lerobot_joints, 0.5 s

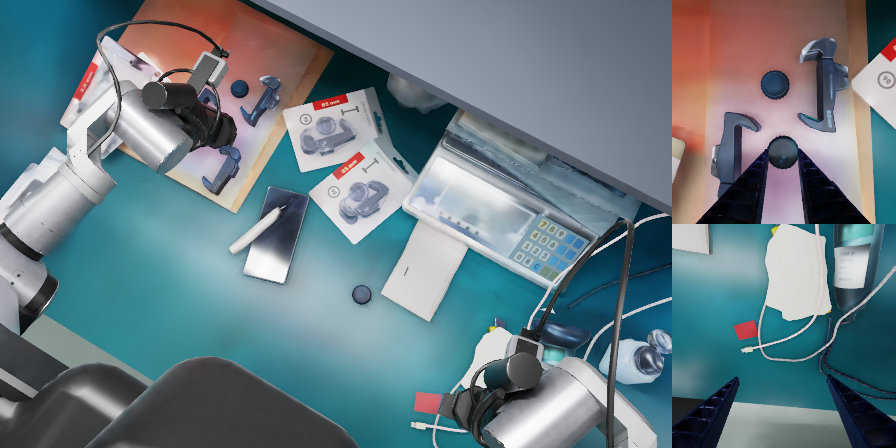R joints -60 -82 65 -133 -79 77 -31, 235 -251 139, 0 0 -100, 16 -99 0, 89. L joints -20 39 -8 -90 31 67 72, 465 347 32, 50 2 -87, 4 -100 0, 30. Camera 166 -53 1092, 22 12 -97, 50 -87 0
{"right_j1.pos": -59.9, "right_j2.pos": -82.1, "right_j3.pos": 65.3, "right_j4.pos": -133.4, "right_j5.pos": -78.6, "right_j6.pos": 76.8, "right_j7.pos": -30.9, "right_grip.pos": 86, "left_j1.pos": -19.8, "left_j2.pos": 38.8, "left_j3.pos": -8.4, "left_j4.pos": -89.7, "left_j5.pos": 30.9, "left_j6.pos": 66.9, "left_j7.pos": 72.5, "left_grip.pos": 29}

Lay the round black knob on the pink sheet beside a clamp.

{"right_j1.pos": -59.9, "right_j2.pos": -82.1, "right_j3.pos": 65.3, "right_j4.pos": -133.4, "right_j5.pos": -78.6, "right_j6.pos": 76.8, "right_j7.pos": -30.9, "right_grip.pos": 87, "left_j1.pos": -19.3, "left_j2.pos": 38.2, "left_j3.pos": -8.6, "left_j4.pos": -89.0, "left_j5.pos": 29.9, "left_j6.pos": 65.5, "left_j7.pos": 72.3, "left_grip.pos": 44}
